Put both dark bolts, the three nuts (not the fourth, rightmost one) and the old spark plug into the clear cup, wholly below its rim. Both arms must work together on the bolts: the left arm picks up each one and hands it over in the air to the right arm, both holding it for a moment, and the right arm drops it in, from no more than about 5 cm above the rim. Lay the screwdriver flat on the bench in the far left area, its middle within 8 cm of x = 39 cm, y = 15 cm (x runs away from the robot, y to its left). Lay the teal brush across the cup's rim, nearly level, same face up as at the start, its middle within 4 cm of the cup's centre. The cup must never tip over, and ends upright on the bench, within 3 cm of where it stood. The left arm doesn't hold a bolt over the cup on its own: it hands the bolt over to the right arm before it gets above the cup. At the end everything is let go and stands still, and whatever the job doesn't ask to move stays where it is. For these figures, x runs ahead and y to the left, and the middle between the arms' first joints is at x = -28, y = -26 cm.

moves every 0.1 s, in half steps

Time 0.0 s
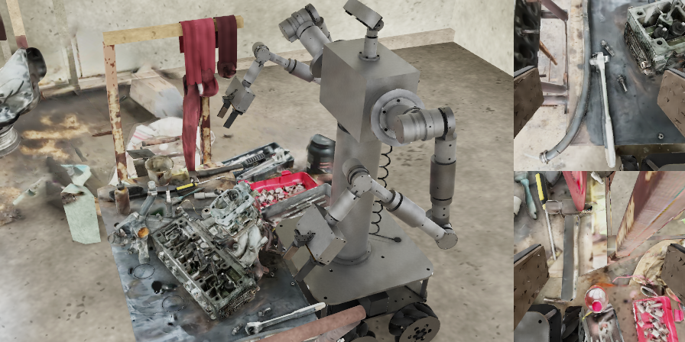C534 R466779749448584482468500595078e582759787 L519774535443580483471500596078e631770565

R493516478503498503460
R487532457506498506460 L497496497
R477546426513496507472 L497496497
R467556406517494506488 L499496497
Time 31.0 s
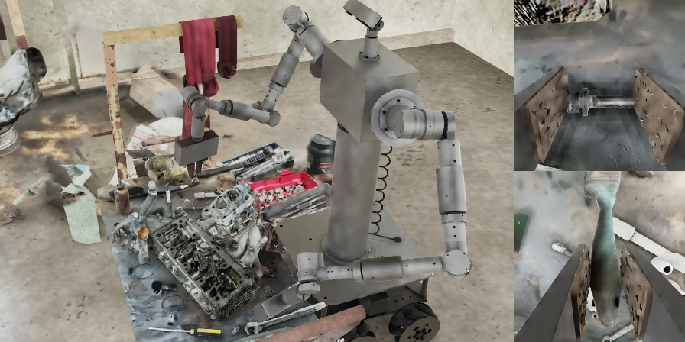C534 R442795679488598515581501558019e511761723 L500826547463579550580499561042e616738503

hold
hold
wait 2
R492510499508482507490
R484520498518464515490
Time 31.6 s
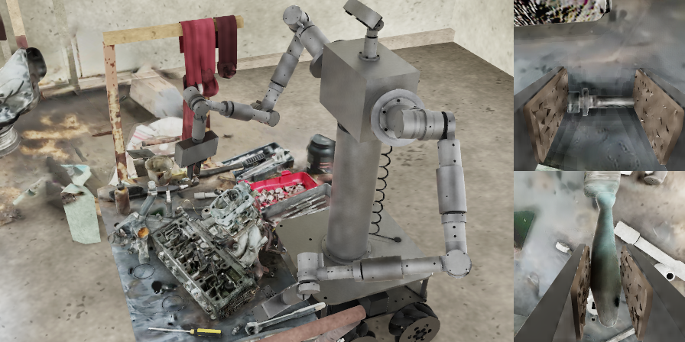C534 R441795679483597517575502566019e512762725 L500826547463579550580499561042e616738503

R473532497525444526490
R465542496530428536490
R464550500525426543490
R461552501518424545490
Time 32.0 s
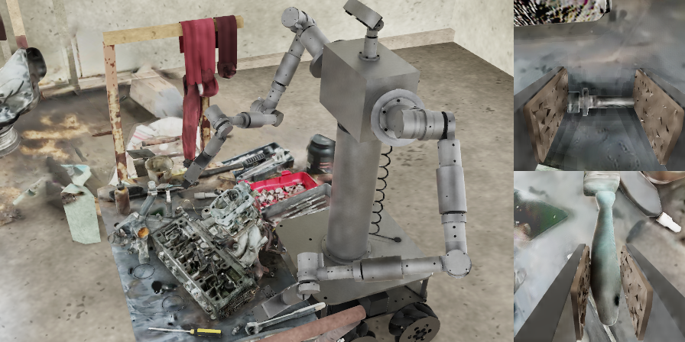C534 R433804676446583515529502596019e516769741 L500826547463579550580499561042e616738503

R463558510513434541490
R463564521508444537490
R472564520504462525490
R481564519501476515490
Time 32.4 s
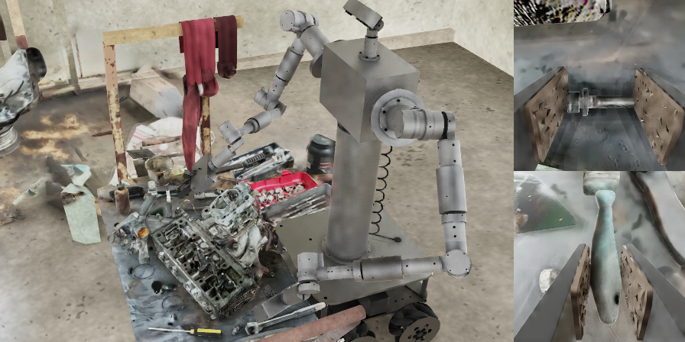C534 R426817679426567495493500600019e520773765 L500826547463579550580499561042e616738503

R490550509499488508490
R498540506
R499520502
R500504500
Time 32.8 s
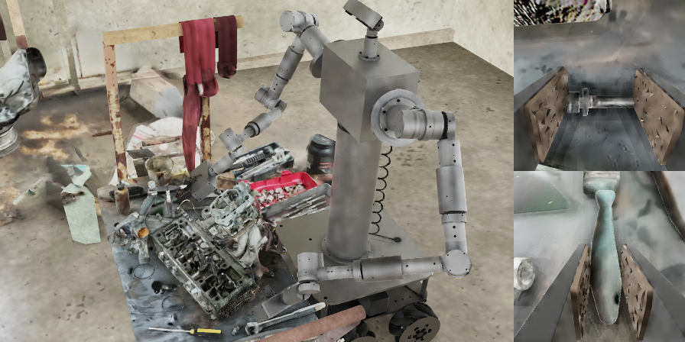C534 R425824681425566493490499600019e521773769 L500826547463579550580499561042e616738503

hold
hold
R500498500500500500515
R499498502500500500515
R501472509502500501507
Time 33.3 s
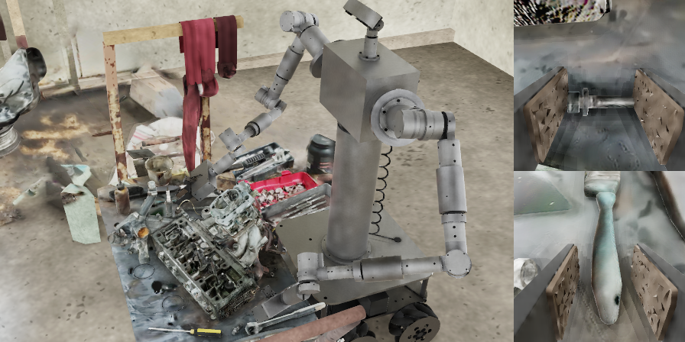C534 R425822680425565493490499599035e521773770 L500826547463579550580499561042e616738503

R505448515
R516446552505498504500
R523452591511498506500
R518480593511500506500
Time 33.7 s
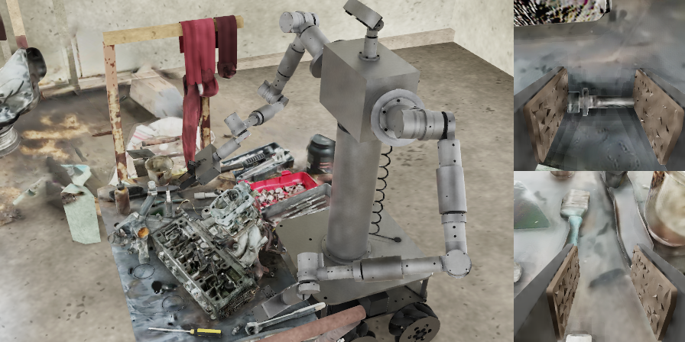C534 R428811693423563495489494599034e524773779 L500826547463579550580499561042e616738503

R511502582509500505500
R500520553506500502500
R491526525e515498512
R493514508e511502500
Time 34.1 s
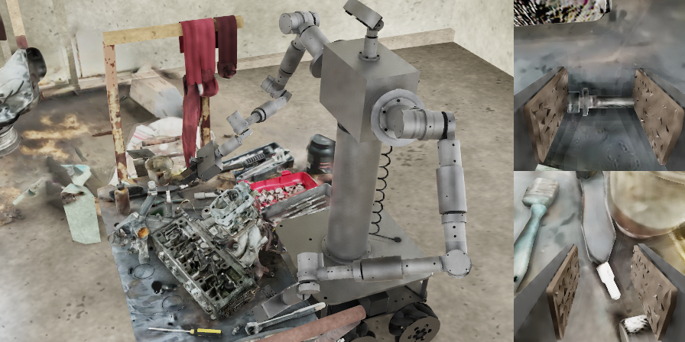C534 R428815702422562497489491599034e527771787 L500826547463579550580499561042e616738503

R499504502
hold
hold
R499506504494508492500
R498514506489516483500
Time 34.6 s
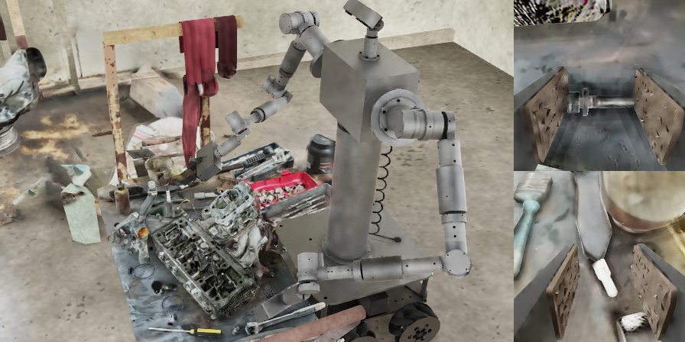C534 R428816703424565499493494600034e528772786 L500826547463579550580499561042e616738503

R494522506491518484500
R492526504492514487500
R492526499494506492500
R490524499
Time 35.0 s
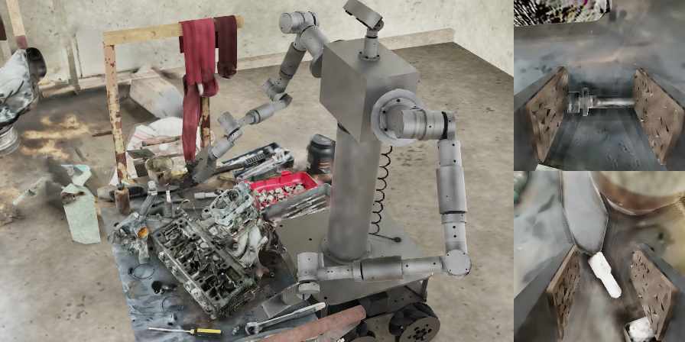C534 R426822704430571501500499600034e527772782 L500826547463579550580499561042e616738503

R491518501
R494514500
R496508499
R498504499
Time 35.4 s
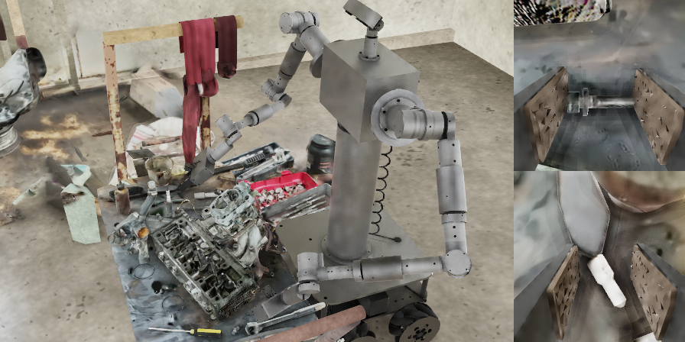C534 R425824704430571501500499600034e526772781 L500826547463579550580499561042e616738503

R500504500
hold
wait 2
R499502502500500500466
R499502502500500500466
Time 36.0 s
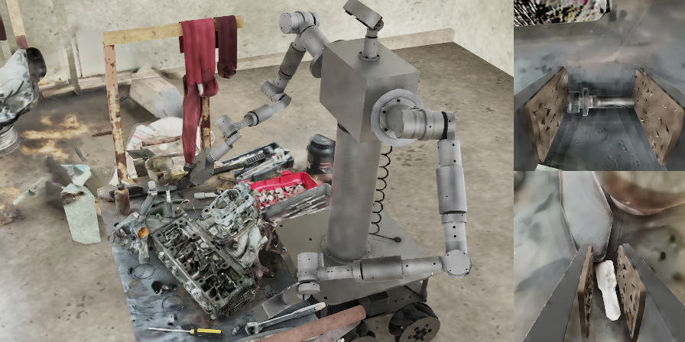C534 R424824703430571501500499600013e526772781 L500826547463579550580499561042e616738503

R500502500500502500485
R500500500500500500490
R500500500500500500490
R500500500500500500490
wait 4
R504482499500502500490 L508472496
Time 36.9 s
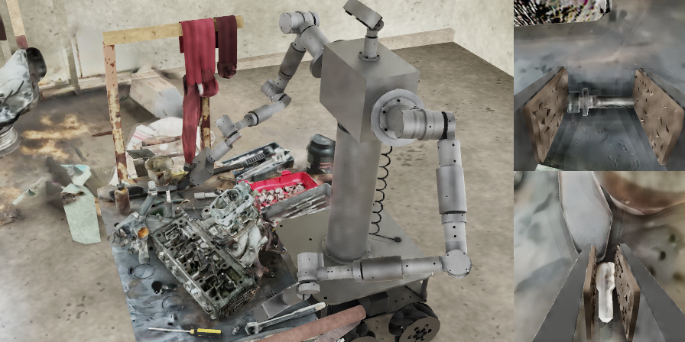C534 R425824704430571501501499600011e526773780 L500825547464579550580499560042e617736503

R510464501 L517446493499500502490
R509442499501514498490 L543424504495502513490
R507426498500526494490 L565410519493502521490
R499418496498538493490 L561422551490504524490
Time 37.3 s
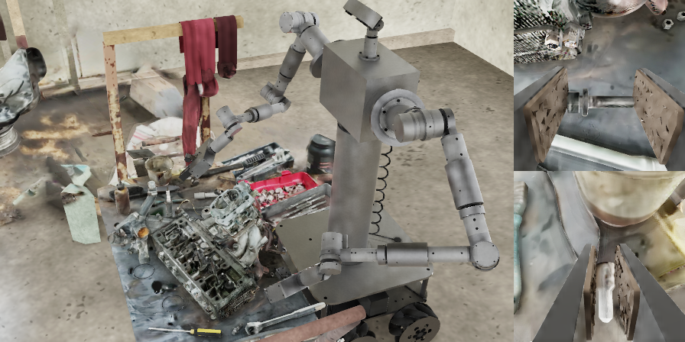C534 R427812705433574512516498599011e524773772 L509808551455576547580511559042e631729501

R492420497498546493490 L546434582488506528490e589488529
R477426500497550490490 L534440601490508528490e575518545
R462434506495552490490 L524446608491508526490
R450450510493552491490 L516448612491510526490
